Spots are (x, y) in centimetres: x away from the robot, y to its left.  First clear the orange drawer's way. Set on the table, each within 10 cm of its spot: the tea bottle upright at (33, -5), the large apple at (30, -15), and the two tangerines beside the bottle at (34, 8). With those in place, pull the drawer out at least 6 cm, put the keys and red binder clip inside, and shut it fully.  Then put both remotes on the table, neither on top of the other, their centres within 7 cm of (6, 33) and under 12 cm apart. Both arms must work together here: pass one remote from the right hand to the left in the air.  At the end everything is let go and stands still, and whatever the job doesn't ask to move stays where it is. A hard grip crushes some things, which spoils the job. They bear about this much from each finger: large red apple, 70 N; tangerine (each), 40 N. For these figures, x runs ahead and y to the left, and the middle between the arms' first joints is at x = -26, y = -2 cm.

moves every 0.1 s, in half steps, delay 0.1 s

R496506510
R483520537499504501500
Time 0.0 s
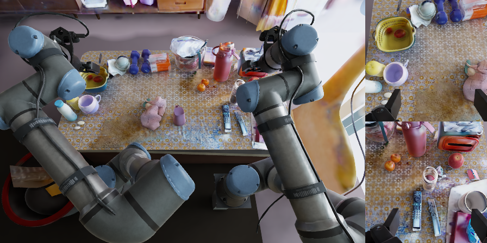C561 R568654390502587549600499498088 L398653389500587549600501498087

R464546575496508501500
R442574610494512503500
R423604631491514503500
R409632642491516503500
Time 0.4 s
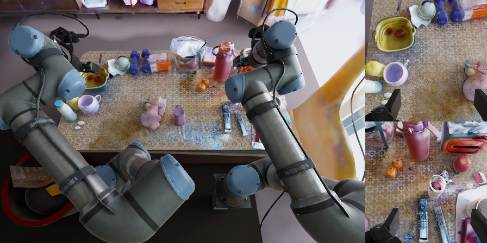C561 R561663404503589546600500493088 L398653389500587549600501498087

R399658640490518501500
R392680630491518503500
R393696613491518503500
R398704591493518501500
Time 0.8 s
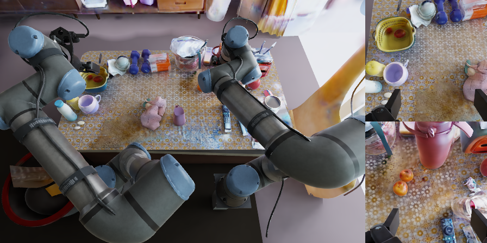C561 R542692429506591541598502482088 L398653389500587549600501498087

R409700567493518498500
R420686544496516499500
R437660528496514499500
R456624515499510499500
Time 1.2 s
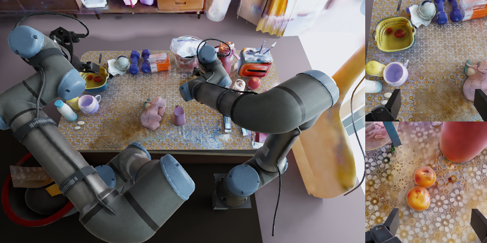C561 R526728441510592537596501471088 L398653389500587549600501498087

R473578507499506499500
R487534501
R497510500
hold
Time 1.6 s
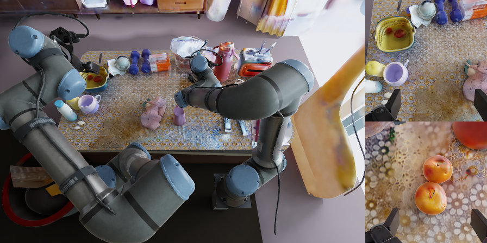C561 R521741443512593535595500467088 L398653389500587549600501498087

hold
hold
R500512506500500500486
R501522510500500500486
R503530514500500500487
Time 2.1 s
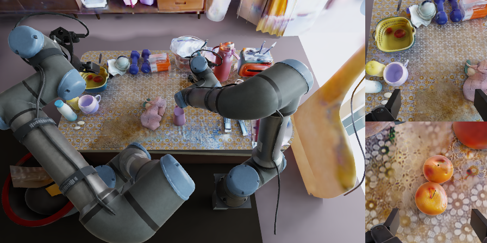C561 R521742443512593535595500468081 L398653389500587549600501498087

R501528516
R501528516
R501528516
R503528517
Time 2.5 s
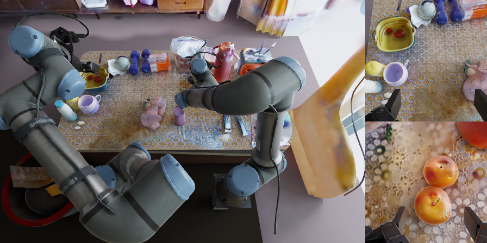C561 R522747445512593535595500468074 L398653389500587549600501498087

R503524514
R501518510
R501512507
R500508506
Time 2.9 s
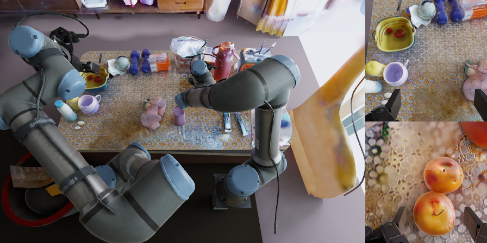C561 R522752447512593535595500468074 L398653389500587549600501498087

R500506506
R499502504500500500460
R500500503500500500460
R499498501500500500460
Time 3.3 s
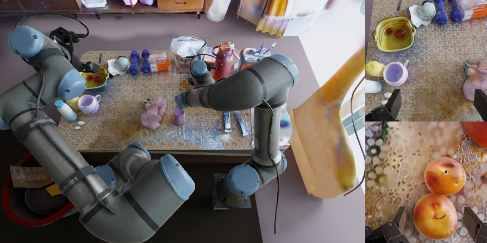C561 R522753448512593535595500468066 L398653389500587549600501498087

R500500500500500500460
R500500500500500500460
R500500500500500500460
R500500500500500500460
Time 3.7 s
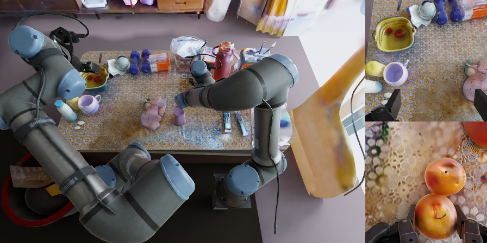C561 R522753448512593535595500468048 L398653389500587549600501498087

R500500500500500500460
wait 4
R500490489
R500482477
R499466456
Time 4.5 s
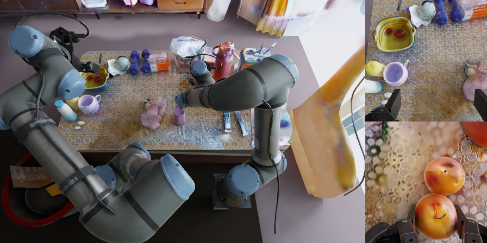C561 R522752447512593535595500468048 L398653389500587549600501498087

R499456445
R489444449
R479442464
R473454490
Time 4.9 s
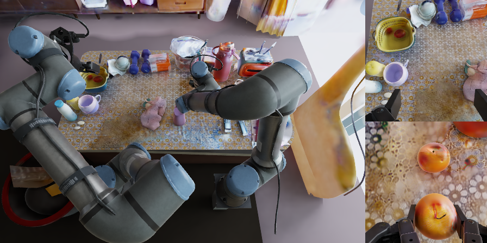C561 R521744438512593535595500468048 L398653389500587549600501498087

R476468507
R484484513
R494492506
hold
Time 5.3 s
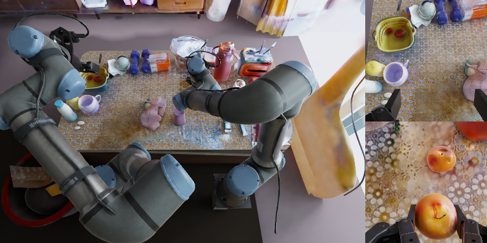C561 R518739438512593535595500468048 L398653389500587549600501498087

hold
R470500512500494500490
R392504544499476501490
R288514575499454501490
R212526583500438500490
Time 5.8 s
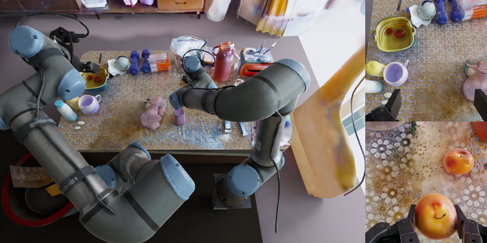C561 R506739443509593536597500476048 L398653389500587549600501498087

R301522548500458500490
R302528531500458500490
R307530517500460500490
R299532514500458500490
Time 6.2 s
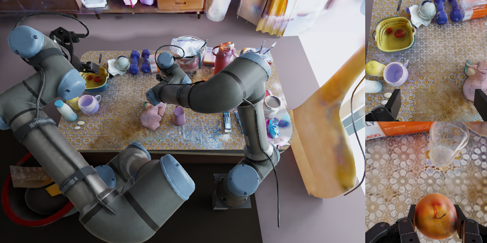C561 R466744453497593537600500506048 L398653389500587549600501498087

R409518502500482500490
R477506500
hold
hold
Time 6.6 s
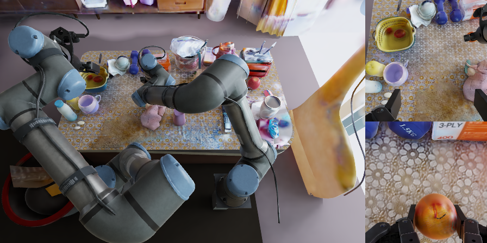C561 R447747454493593537598500519048 L398653389500587549600501498087

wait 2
R500512500
R499524501499498499490
R500528500
R499520501
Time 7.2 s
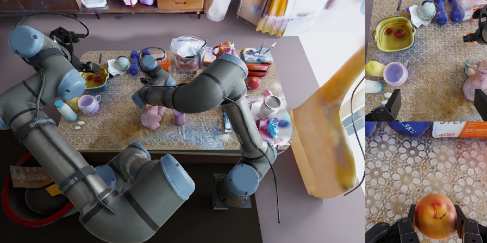C561 R447749454493593536598500519048 L398653389500587549600501498087

R499514501
R500512500
R500508500
R500504500500500500520
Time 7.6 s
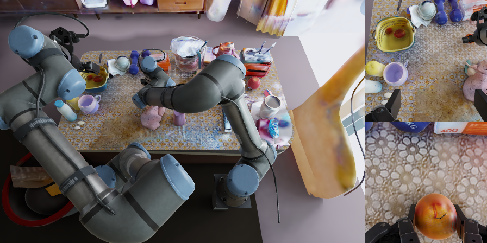C561 R447752454493593536598500520048 L398653389500587549600501498087

R500502500500500500520
R500500500500500500520
R500500500500500500515
hold
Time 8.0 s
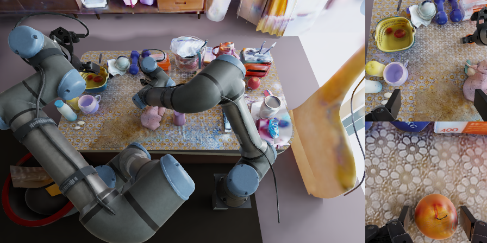C561 R447752454493593536598500520066 L398653389500587549600501498087

hold
R501484496
R503468492
R510436487
R517416486
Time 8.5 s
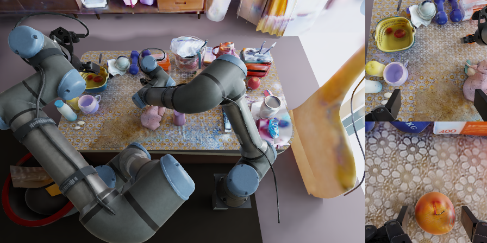C561 R448749453493593536598500520068 L398653389500587549600501498087

R540416492
R559430498
R559454504
R542466503
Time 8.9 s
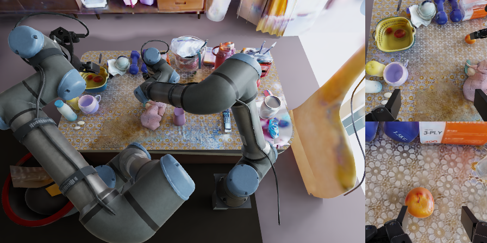C561 R455735452493593536598500520068 L398653389500587549600501498087

R521484502
R510490502
R503496500
hold
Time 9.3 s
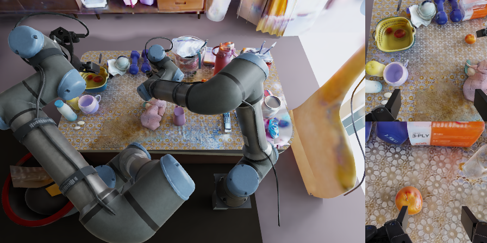C561 R459732452493593536598500520068 L398653389500587549600501498087

R501496501
hold
R541502513503508500500
R644512539508526500500
R769522556514550500500
R712516539511538500500
R733516518511542500500
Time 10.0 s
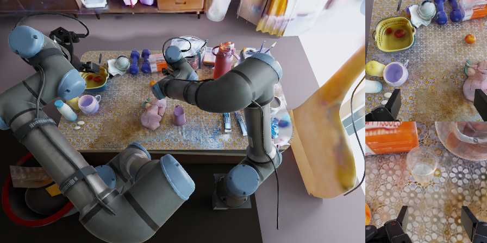C561 R488735459500591542600499501068 L398653389500587549600501498087

R736516499513542499500
R705514495510538499500
R612504491506522500500
R538502496503508500500
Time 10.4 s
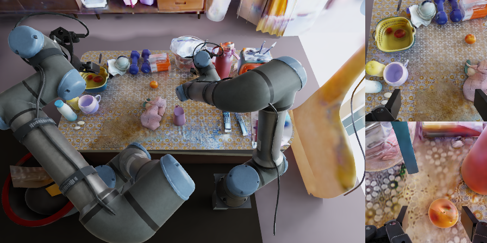C561 R524737459511588546598499478068 L398653389500587549600501498087

R531502498503506500500
hold
hold
hold
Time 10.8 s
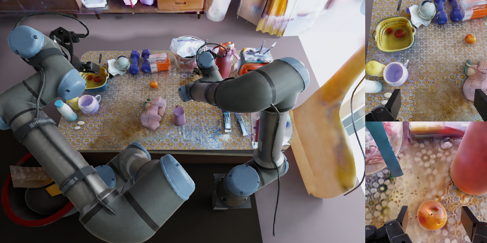C561 R529737459512587547597500475068 L398653389500587549600501498087

R499512499
R499524499
R499536499
R500536500
R500528500
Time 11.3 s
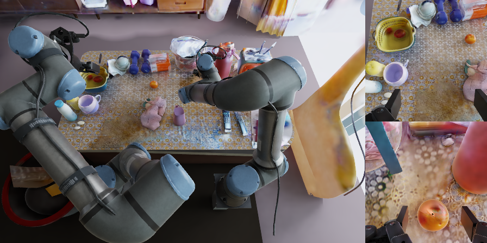C561 R529741459512587547597500475068 L398653389500587549600501498087

R500528500
R501530499
R501536499
R501534499
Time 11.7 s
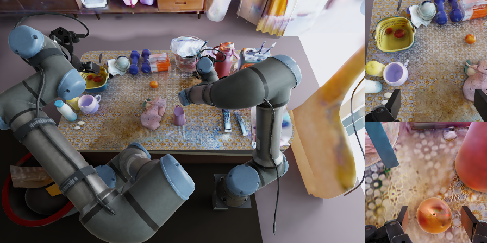C561 R529746459512587547597500475068 L398653389500587549600501498087

R500528500
R501522499
R501516499
R501512499
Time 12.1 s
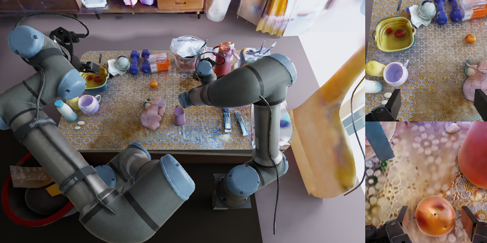C561 R529751459512587547597500475068 L398653389500587549600501498087

R500508500
R500506500499500501460
R500504500499500501460
R500502500500500500460
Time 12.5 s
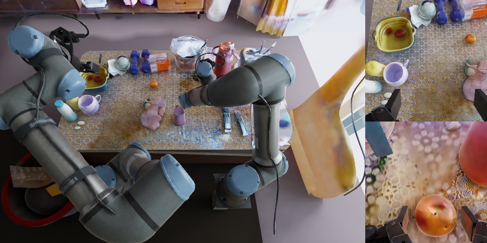C561 R529752459512588547597500476060 L398653389500587549600501498087

R501502501500500500460
R501502501500500500460
R500502500500500500460
R501502499500500500460
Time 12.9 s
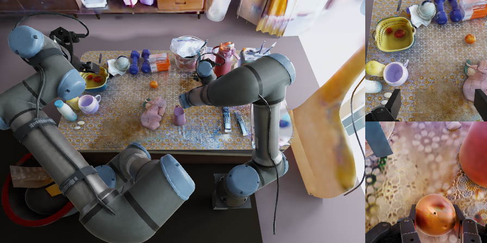C561 R529752459511588547597501476045 L398653389500587549600501498087

R501502499500500500460
hold
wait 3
R500484500
R500466500
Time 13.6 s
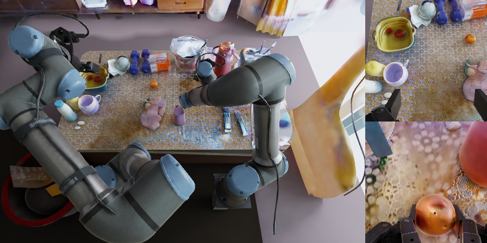C561 R529752459511588547597501476045 L398653389500587549600501498087

R490440498
R479424501
R467436501
R467454501
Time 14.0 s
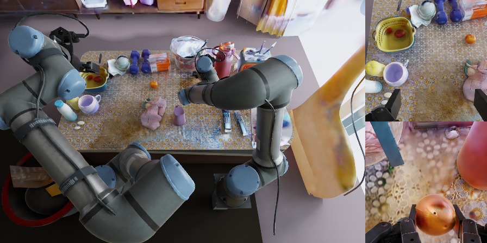C561 R527743458511588546597500476045 L398653389500587549600501498087

R479478501
R490486501
R499494501
R499494501
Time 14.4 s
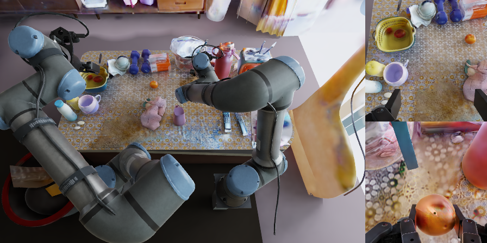C561 R523739458511588547597500476045 L398653389500587549600501498087

R499494501
R499496501
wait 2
R435506505500488500490
R293528503500460500490
R165550483500436500490
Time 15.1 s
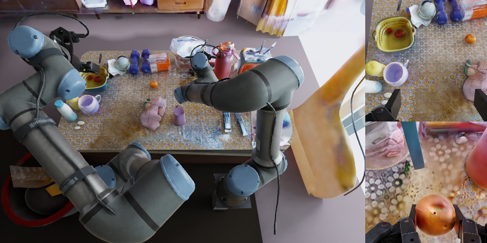C561 R516739459509588547598501480045 L398653389500587549600501498087

R251542477499452499490
R333532470499468499490
R439516487500488500490
R452512488500490500490
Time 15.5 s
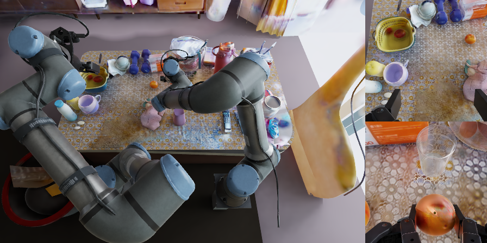C561 R474746455496588548600500508045 L398653389500587549600501498087

hold
R504504499
hold
hold
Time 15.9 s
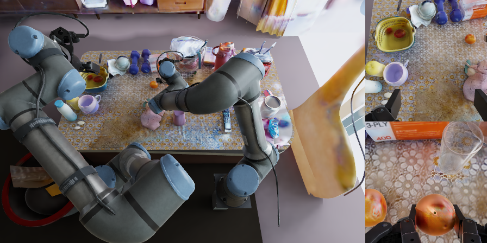C561 R471746454495588548599500510045 L398653389500587549600501498087

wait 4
R500514500
R500524500
R500532500
R500524500
R500518500
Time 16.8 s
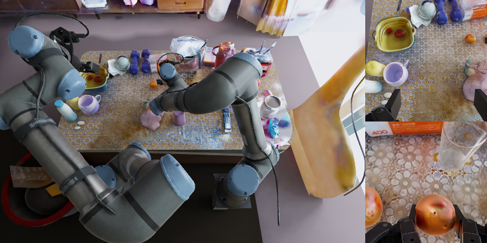C561 R471750454495588548599500510045 L398653389500587549600501498087

R501510501
R501508501
R500504500500502500520
R500502500500502500520
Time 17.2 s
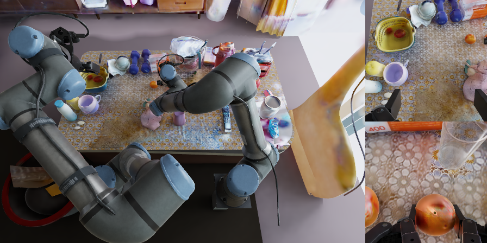C561 R471752454495588548599500510045 L398653389500587549600501498087

R500502500500502500520
R497500500501500499515
hold
hold
